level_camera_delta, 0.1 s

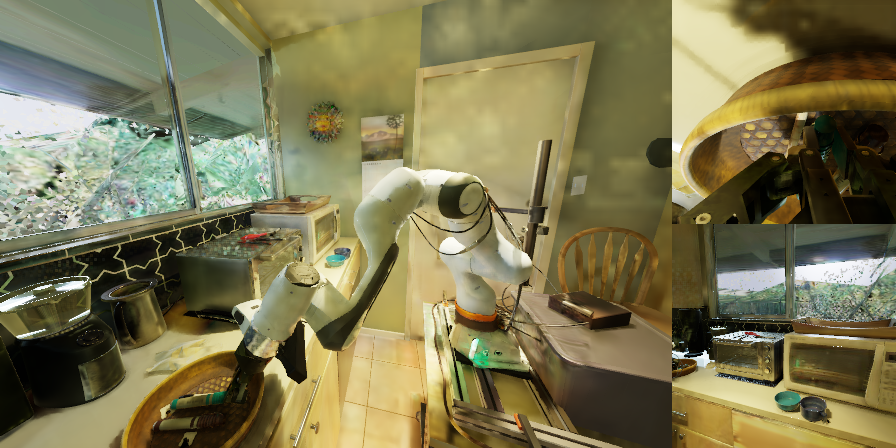R -252 466 373, -54 84 2, 16 13 -98, 18. Camera 733, -1 22 98, 100 3 0

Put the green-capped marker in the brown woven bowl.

R497500499500500500515
